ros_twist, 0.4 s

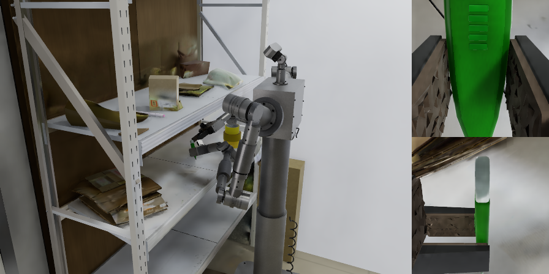R 408 -74 182, 40 85 -34, 75 -52 -42, 52. L 398 -21 128, 74 -53 -41, -58 -82 0, 20. Camera -350 1654 881, 35 -87 -34, -93 -38 0

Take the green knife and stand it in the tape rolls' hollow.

right_twist: {linear: {x: 0.001, y: 0.000, z: -0.001}, angular: {x: 0.00, y: 0.01, z: 0.00}}
right_gripper: {position: 0.048}
left_twist: {linear: {x: 0.000, y: 0.000, z: 0.000}, angular: {x: 0.00, y: 0.00, z: 0.00}}
left_gripper: {position: 0.015}
